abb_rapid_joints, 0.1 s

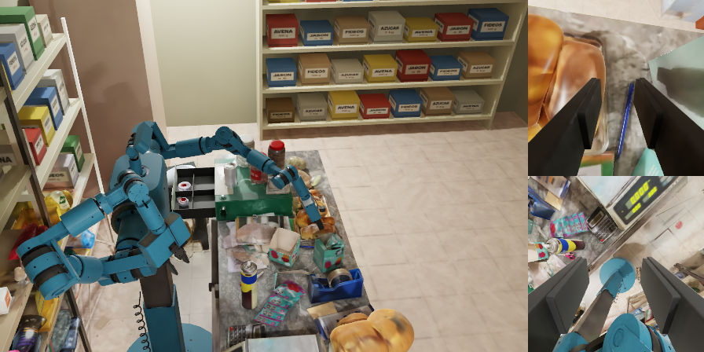R joints 103 49 115 104 142 -92 -108, 183 -494 459, 28 1 -96, -67 -72 -20, 42. L joints -20 108 -152 37 65 61 -56, 739 48 102, 43 -18 -88, 0 -98 19, 27. Camera 341 -1552 1530, 8 81 -58, 100 -9 0
T_ROB_R: MoveAbsJ [102.8,49.0,114.7,103.7,142.2,-92.0,-108.5], vmax, fine, tool0;
T_ROB_R: g_MoveTo 42.5;
T_ROB_L: MoveAbsJ [-19.8,108.2,-151.9,37.3,65.4,61.4,-55.7], vmax, fine, tool0;
T_ROB_L: g_MoveTo 27.5;

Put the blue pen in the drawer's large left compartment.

T_ROB_R: g_MoveTo 42.2;
T_ROB_L: MoveAbsJ [-19.3,109.2,-151.9,41.9,69.6,59.1,-56.3], vmax, fine, tool0;
T_ROB_L: g_MoveTo 26.0;
